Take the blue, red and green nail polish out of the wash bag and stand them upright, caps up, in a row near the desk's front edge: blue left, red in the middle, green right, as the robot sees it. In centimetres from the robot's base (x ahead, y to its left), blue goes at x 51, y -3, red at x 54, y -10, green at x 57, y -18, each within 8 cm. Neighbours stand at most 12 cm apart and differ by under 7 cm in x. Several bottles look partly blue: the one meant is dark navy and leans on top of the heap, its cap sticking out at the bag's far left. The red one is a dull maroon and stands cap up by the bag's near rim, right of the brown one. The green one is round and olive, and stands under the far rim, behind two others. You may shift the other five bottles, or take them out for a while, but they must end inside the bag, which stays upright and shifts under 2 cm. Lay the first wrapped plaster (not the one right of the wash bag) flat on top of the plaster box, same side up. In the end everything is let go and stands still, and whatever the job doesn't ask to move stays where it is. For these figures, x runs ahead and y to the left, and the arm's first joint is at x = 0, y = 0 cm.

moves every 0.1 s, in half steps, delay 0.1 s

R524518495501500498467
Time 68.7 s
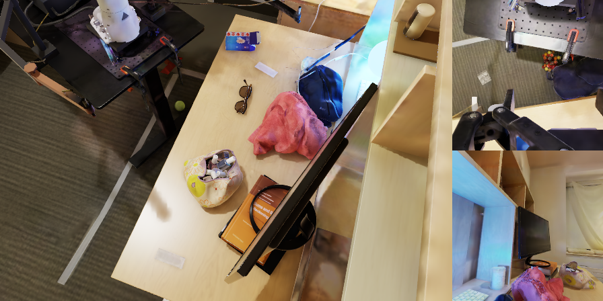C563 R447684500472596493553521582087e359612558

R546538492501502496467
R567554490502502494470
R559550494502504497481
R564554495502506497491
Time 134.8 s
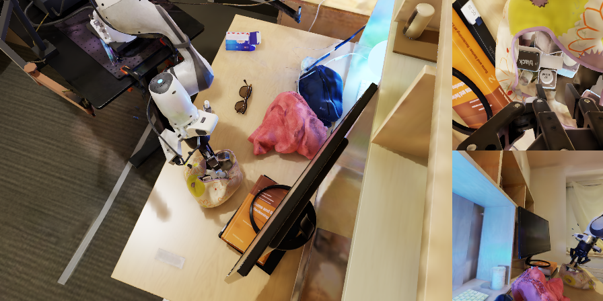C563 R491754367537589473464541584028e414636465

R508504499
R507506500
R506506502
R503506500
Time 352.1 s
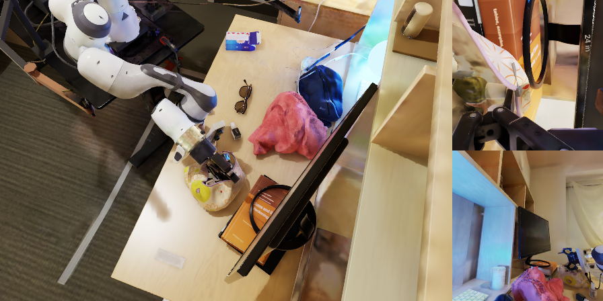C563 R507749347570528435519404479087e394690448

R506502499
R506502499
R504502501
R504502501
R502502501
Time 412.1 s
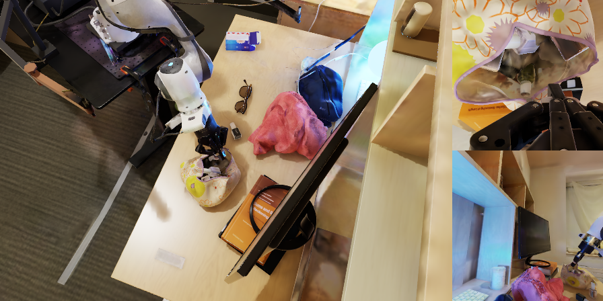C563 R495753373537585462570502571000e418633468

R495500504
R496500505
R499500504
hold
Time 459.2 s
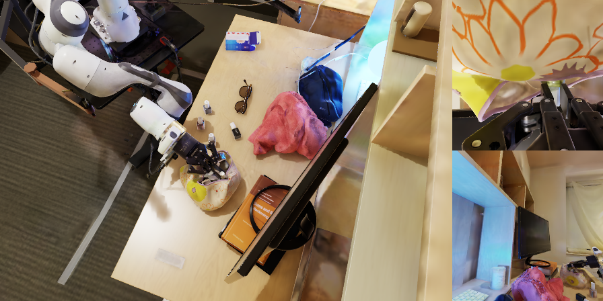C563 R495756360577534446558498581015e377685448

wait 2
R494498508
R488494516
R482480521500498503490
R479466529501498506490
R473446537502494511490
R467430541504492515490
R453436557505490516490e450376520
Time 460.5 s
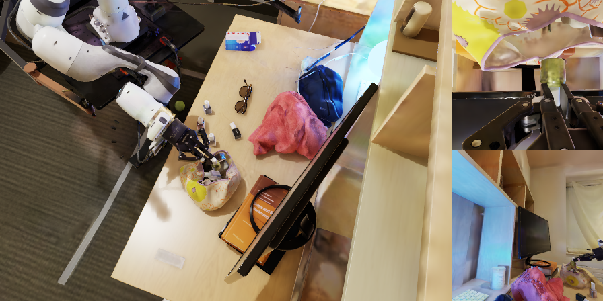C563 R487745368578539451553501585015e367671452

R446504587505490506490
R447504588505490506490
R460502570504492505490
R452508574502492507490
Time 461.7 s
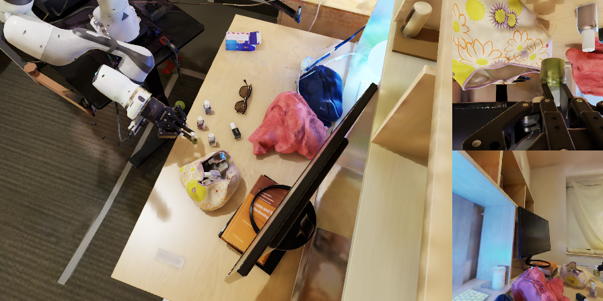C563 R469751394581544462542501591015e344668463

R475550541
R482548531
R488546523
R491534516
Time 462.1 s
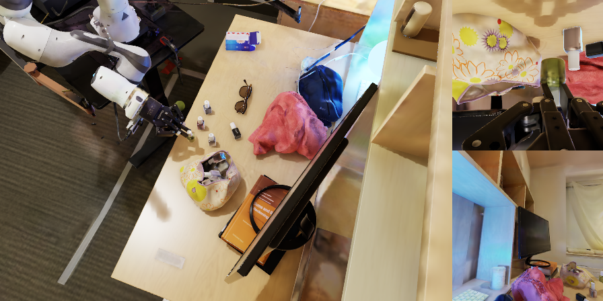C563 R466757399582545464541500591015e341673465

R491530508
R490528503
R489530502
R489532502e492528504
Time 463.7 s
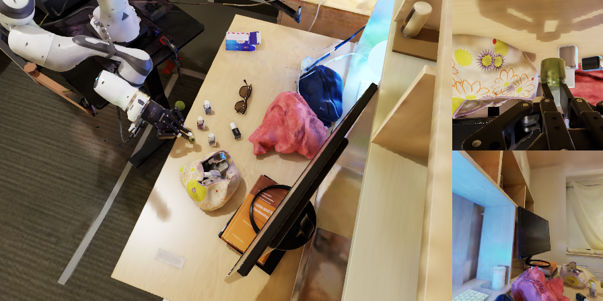C563 R466763400582544464540501592015e339679466

R494516501
R494514501
R496512502
R496510502
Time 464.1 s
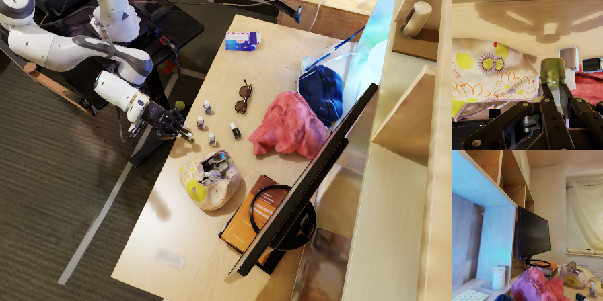C563 R466764400582545464541500591015e339679466

R496508502
R499506502
hold
hold
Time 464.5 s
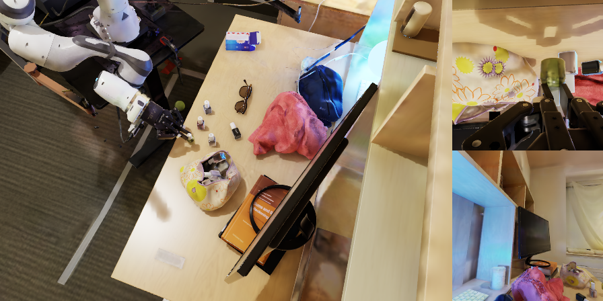C563 R465765401581546464540500591015e340679466

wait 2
R501506498
R501512498
R501514498
R502518497
R504520495
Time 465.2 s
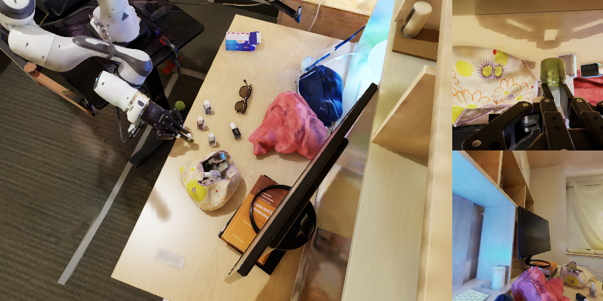C563 R465766401581546464540500592015e340679466

R505522494
R506522492496502495490
R506524492498502493490
R507526490498502493490
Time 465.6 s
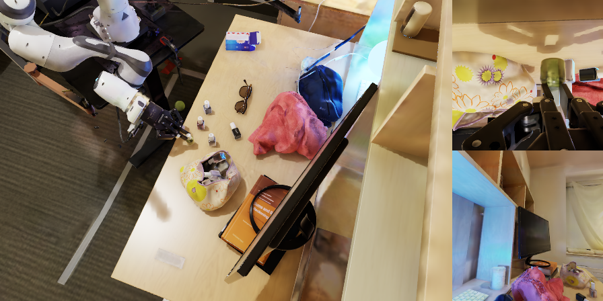C563 R464768402581547465540500592015e340679465

R508526489498504493490
R500500500500500500490
R500500500
R503496500
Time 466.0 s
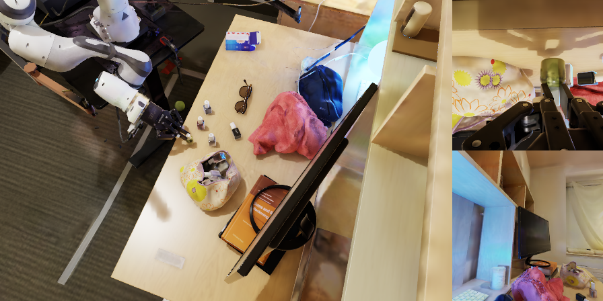C563 R464769403580548466539500592015e340679465

R503496502
R505494504
R505494504
R506492505
R508490506
R510490507
R510488507
R510486507
R510484507
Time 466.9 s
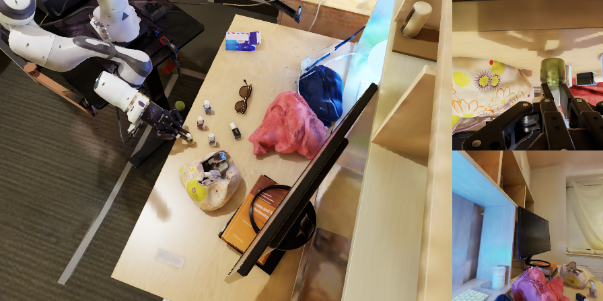C563 R464769403581548466539500592015e340679465

R511482508
R512480507
R511480506
R509480504
R506480502
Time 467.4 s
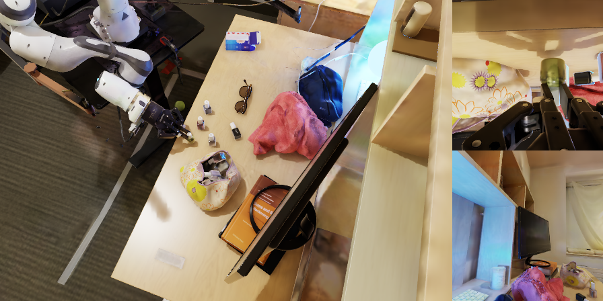C563 R465769404581548466539499592015e340680465

R503478500
R501478496
R501480498
R502482501
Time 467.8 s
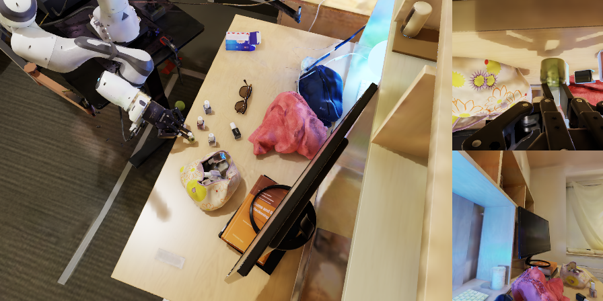C563 R465769404581546465540499592015e340681465

R502484501499498504490
R500490500
R498494499
hold
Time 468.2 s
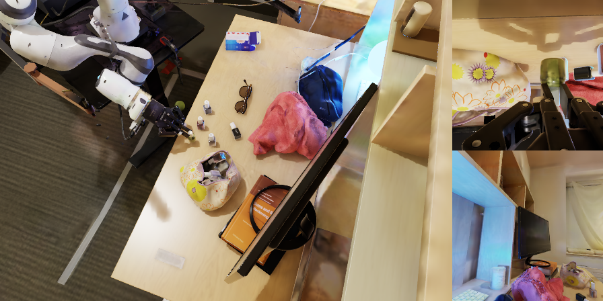C563 R466767404581547465539501592015e341678465

hold
hold
hold
hold
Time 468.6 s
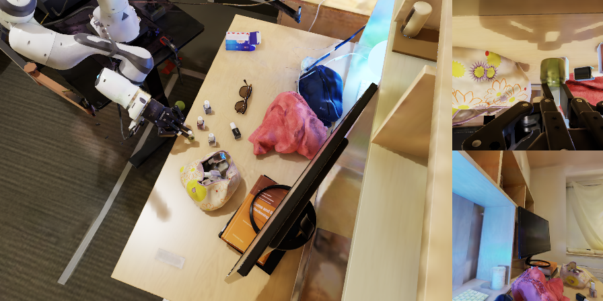C563 R466766404580548465539501592015e341676464

hold
R506496495502502504490
R512486487504502508490
R520480480506504515490
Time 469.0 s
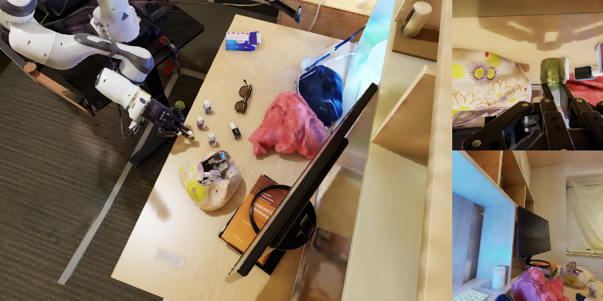C563 R466767404580548465540500592015e343675464

R525472474507504518490
R525474474506502519490
R521482476504502518490
R512492477504502515490
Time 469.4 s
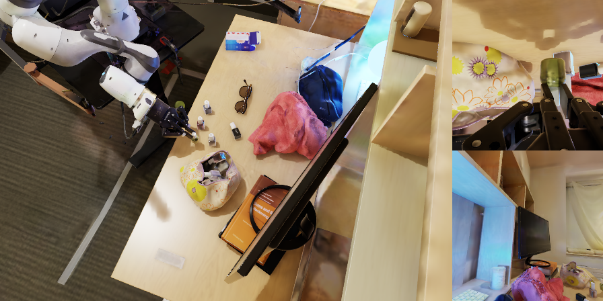C563 R470764401577555466542498591015e351666460

R503498480502504511490
R500506480503504510490
R498512479503504510490
R501516478503504510490
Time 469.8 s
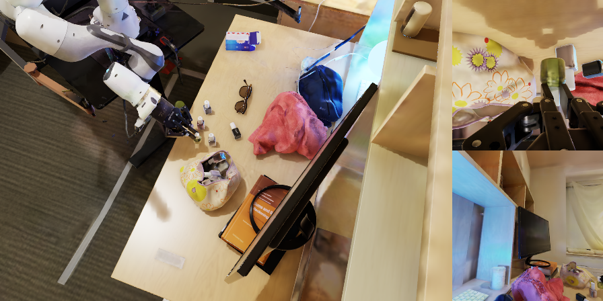C563 R472763400574559466543499590015e358659458

R504518478503502510490
R502514481501502508490
R498512486501502506490
R494510488
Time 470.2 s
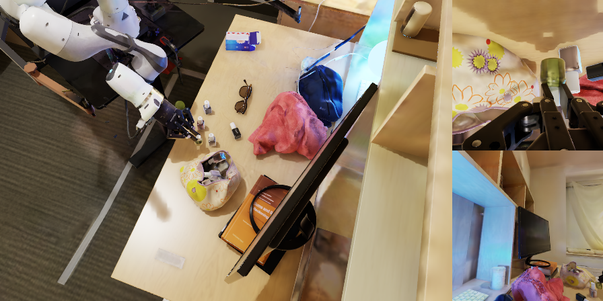C563 R474764398572561466544499590015e362657457

R491510488
R491510488
R491510488
R494508491
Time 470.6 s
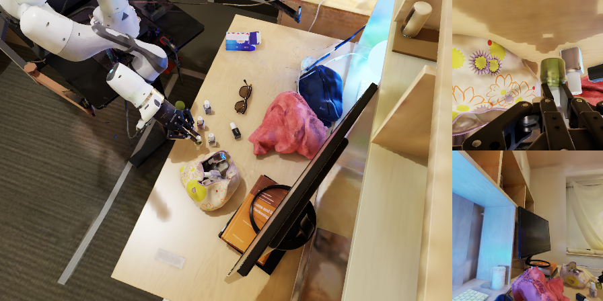C563 R473764398571561466544499590015e362656457

R498506496
R501502498
hold
hold
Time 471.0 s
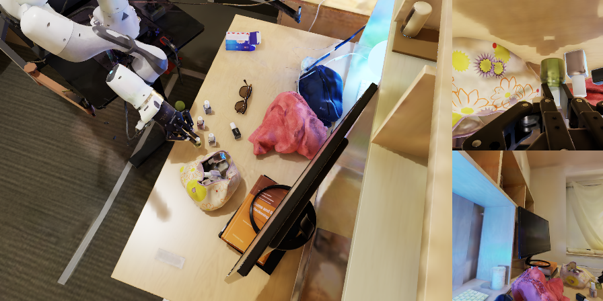C563 R473765397570562465545500590015e363656456

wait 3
R499508502
R496514502
R499516502
R499518502
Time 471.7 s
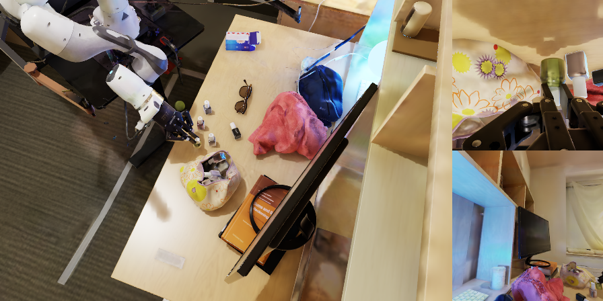C563 R472765397570562465545500589015e363656456

R502520501
R503518500
R506520499
R508520499
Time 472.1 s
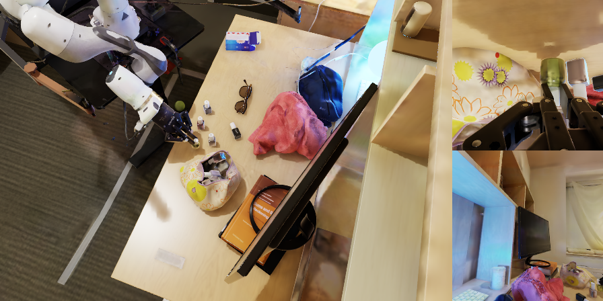C563 R471767397569564465545500589015e363656456

R508522499
R511520498
R511520498
R511520498
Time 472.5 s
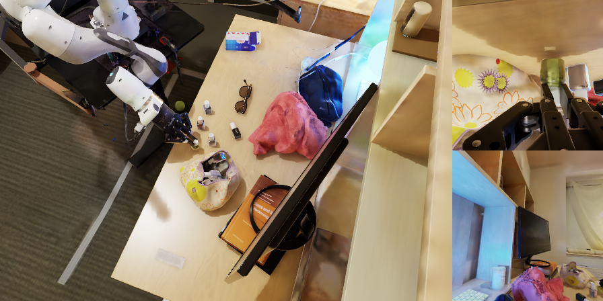C563 R471769397569564466545499589015e364658456

R510520500
R510520500497496498490
R510520500495496496490
R510520500495496496490e484542495
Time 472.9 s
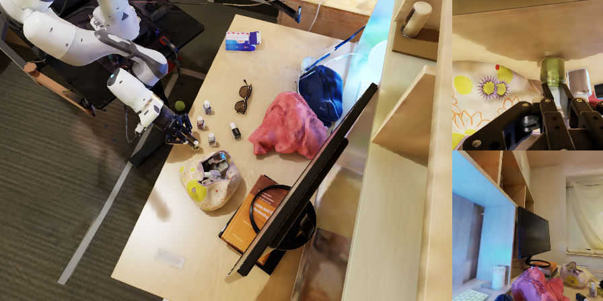C563 R471771397569564466546499589015e364659455

R510518500495496496490
R500500500500500500490
R500500500
hold
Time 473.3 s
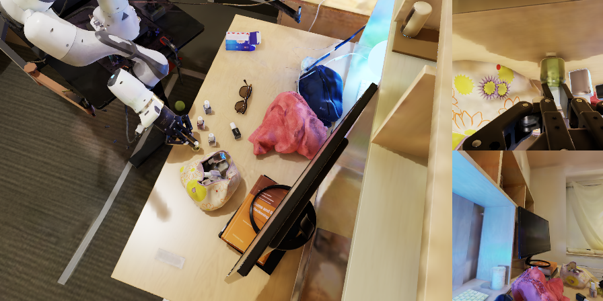C563 R471771396568564465546499589015e364659455

R501500506
R502500507
R502500507e498502499
R502500507
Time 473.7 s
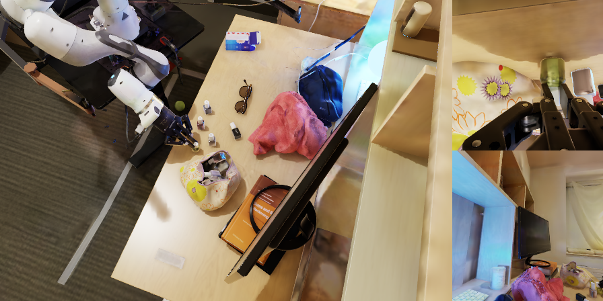C563 R471771396568565465547498588015e364659455

R502500507
R501500506
R499500504
hold
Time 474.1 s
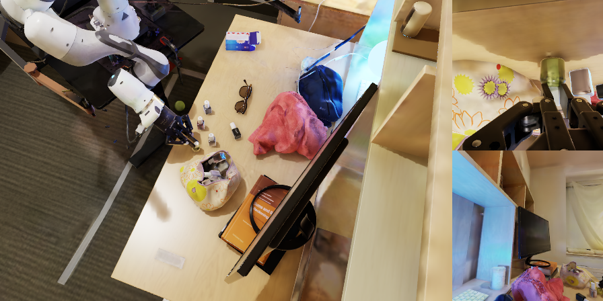C563 R471771396568565466546499589015e364659455

hold
hold
hold
hold
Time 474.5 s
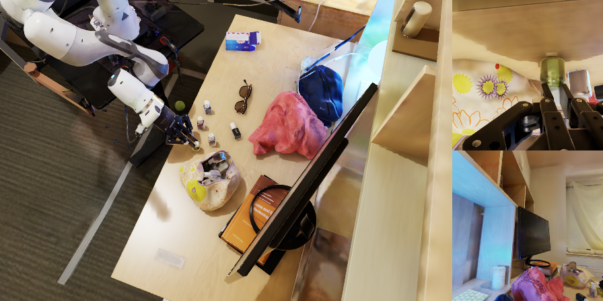C563 R471771397569564466545500590015e364659455

hold
hold
hold
hold
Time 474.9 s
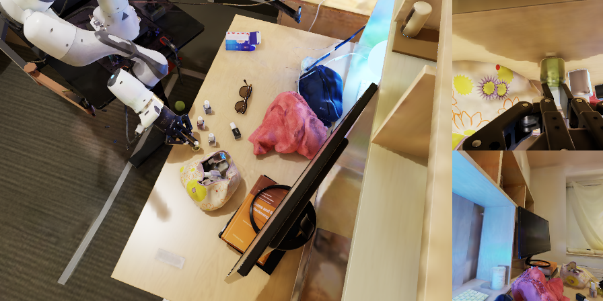C563 R471771396569564466545499589015e364659455

R500500500498500499521
R500500500498500499521
R502500501498500499521
R503500500498500499512
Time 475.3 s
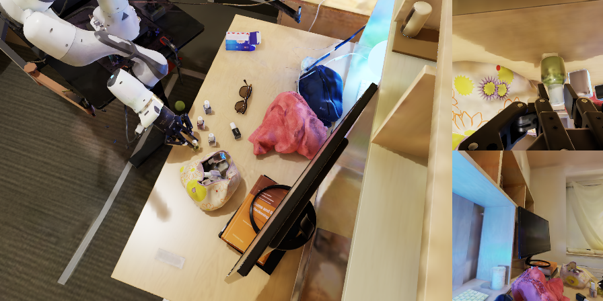C563 R471771396568564466545499589029e364659455

hold
hold
hold
hold
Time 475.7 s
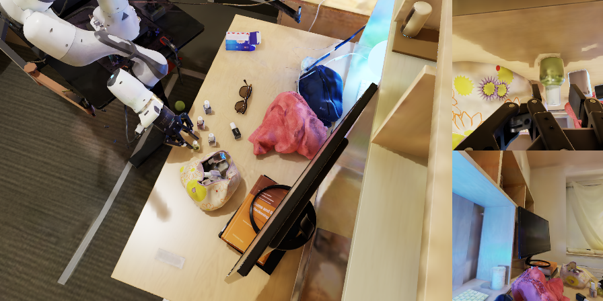C563 R471771397569564466545499589036e364659455

hold
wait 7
R496478502
R489456504
R494440511505504506500
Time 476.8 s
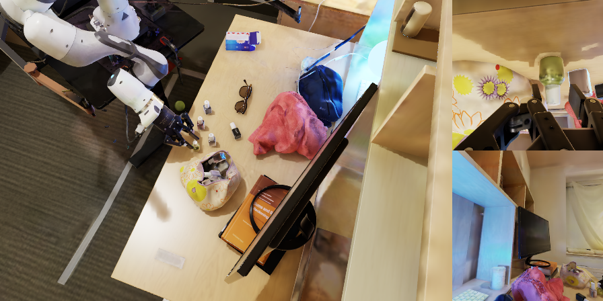C563 R471771396569563465546499589036e364659455

R497430518512510511500
R510432527520520520500
R523436532528526526500
R537440537532530531500
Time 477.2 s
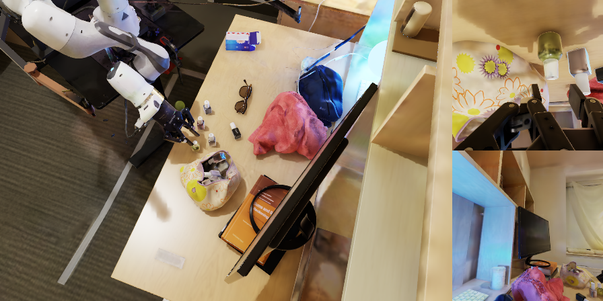C563 R472763396566566464550497586036e368650458

R543438537534534535500
R541446533534536535500
R534452528531538535500
R533458519531540533506
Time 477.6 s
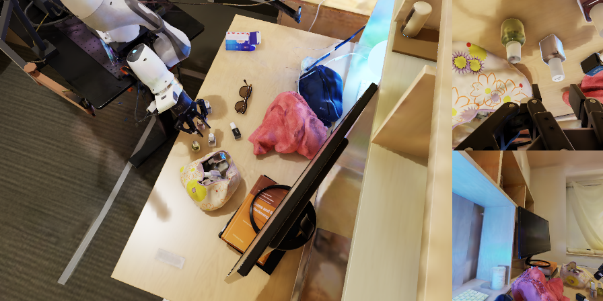C563 R482759402552580468562491578036e392631465

R530466513529540529506
R525466506521532518506
R533476509522534517500
R535494513527536518500
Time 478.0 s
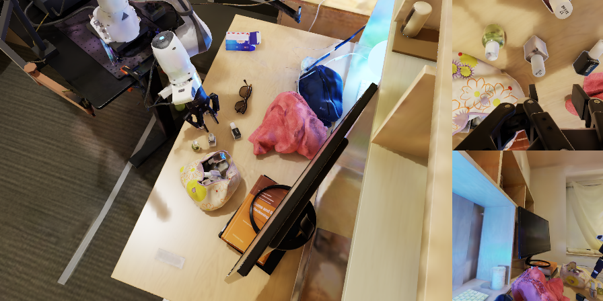C563 R487756405535589472574493567042e416620481

R542508517530540523500
R559512521532542524500
R567516520529540524500
R564524515529540524500
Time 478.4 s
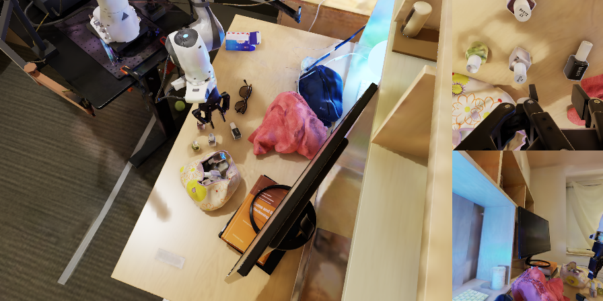C563 R493757409521596481584493554042e429620490

R543522502521532518500
R537524497520530517500
R531522498518528519500
R533518502518526519500
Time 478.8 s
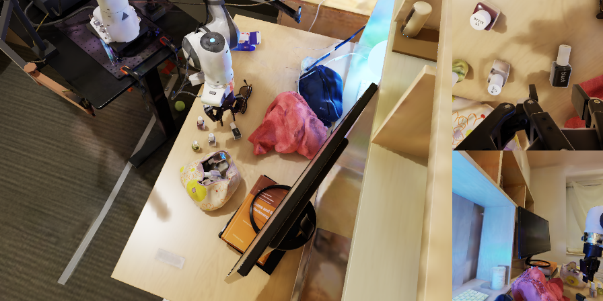C563 R500760412510599490591495541042e437624492

R532512501515522514500
R527514500510518510500
R517516500508514509500
R512518501507512508500
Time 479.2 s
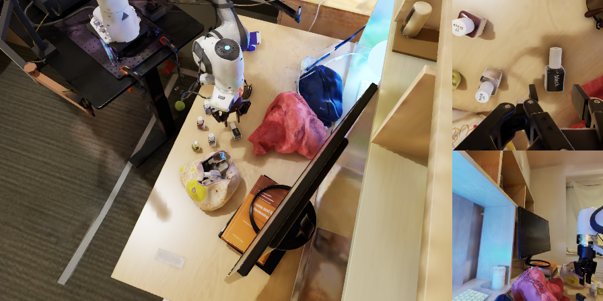C563 R504762413504600495594498534042e441629491

R512518501507512508500
R510516503505512506500
R512514504505512506500
R512508504505510506500
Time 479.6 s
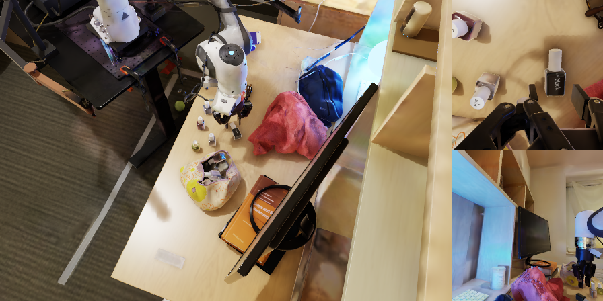C563 R505765412502600497595499532042e443632490

R509504504505508504500
R508498503505508504500
R505496504503508502500
R505494504503508502500
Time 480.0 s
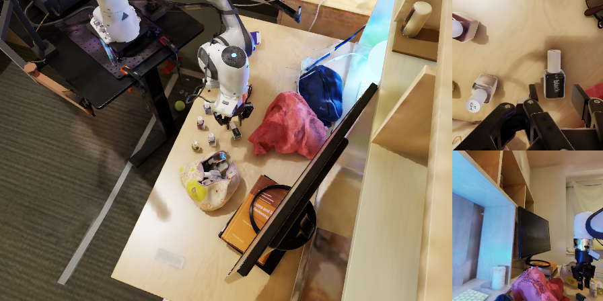C563 R506767412501600497595500531042e444633489

R505494504503508502500
R505496504503506502500
R503498502
hold
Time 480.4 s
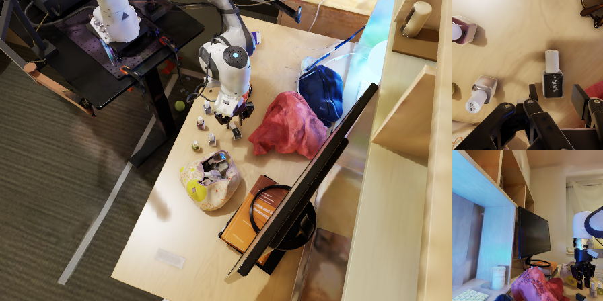C563 R506766413500600499596500529042e444633489

hold
hold
hold
hold
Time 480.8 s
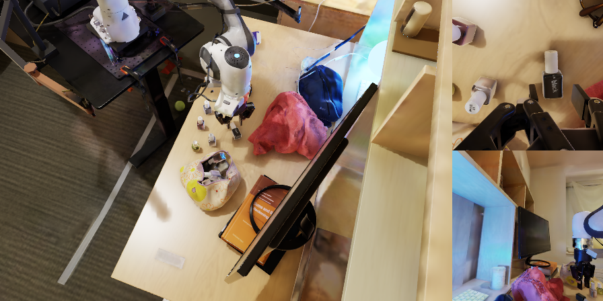C563 R506766413499600499596501528042e445634489

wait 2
R506518499500494500500
R511534498503488500500
R512540497503486500500
R512544497503486500500
R512540497502488497500
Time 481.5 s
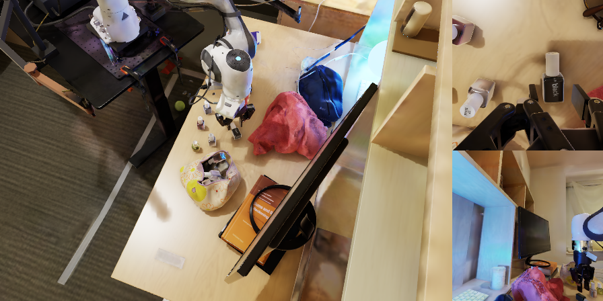C563 R506770413498600499595502530042e446636489

R512534494502490497500
R512526494501490496500
R510522493502492494500
R509520494502492494500
